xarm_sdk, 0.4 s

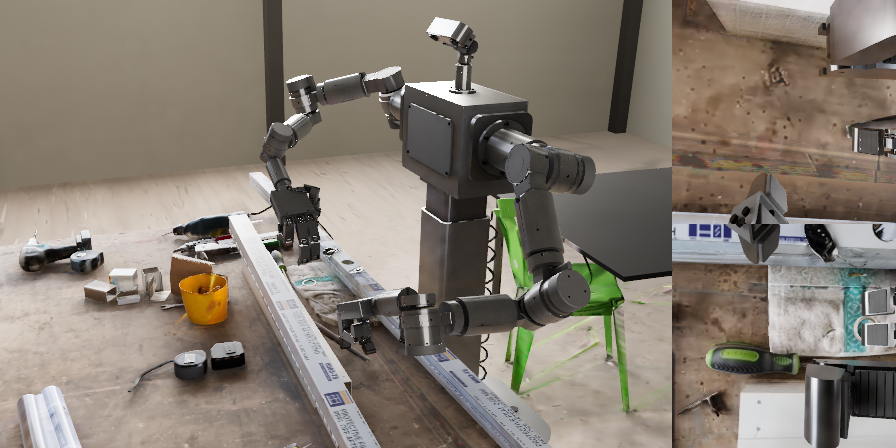R 348 -202 89, -26 -20 -95, -50 -81 31, 91, tips -59 -43 148, -88 -147 147, -64 -167 144, -6 -90 63. L 357 348 44, -28 31 -91, 50 -76 -42, 96, tips -59 68 139, -75 157 130, -81 230 112, -11 105 33. Camera 943 1678 861, -32 -88 -34, -94 34 0
right.set_servo_cartesian([348.4, -202.4, 89.3, 162.0, 6.1, -33.7])
right.set_gripper_position(627)
right.move_thumb(-59.0, -43.3, 148.4)
right.move_index(-87.5, -147.2, 146.7)
right.move_middle(-63.9, -167.5, 144.2)
right.move_ring(-5.7, -89.9, 63.3)
left.set_servo_cartesian([356.9, 348.2, 43.9, -155.2, 3.1, 35.1])
left.set_gripper_position(635)
left.move_thumb(-59.3, 68.2, 138.6)
left.move_index(-74.5, 156.8, 129.8)
left.move_middle(-81.5, 230.3, 112.0)
left.move_ring(-10.9, 104.9, 33.1)

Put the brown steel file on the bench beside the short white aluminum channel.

right.set_servo_cartesian([348.3, -202.3, 89.2, 162.0, 6.1, -33.7])
right.set_gripper_position(634)
right.move_thumb(-58.9, -44.0, 148.1)
right.move_index(-87.3, -146.8, 146.7)
right.move_middle(-63.6, -167.1, 144.2)
right.move_ring(-5.7, -89.8, 62.9)
left.set_servo_cartesian([353.8, 360.8, 43.0, -154.4, 3.2, 34.9])
left.set_gripper_position(627)
left.move_thumb(-59.4, 67.6, 138.9)
left.move_index(-74.6, 157.0, 129.8)
left.move_middle(-79.5, 227.5, 114.1)
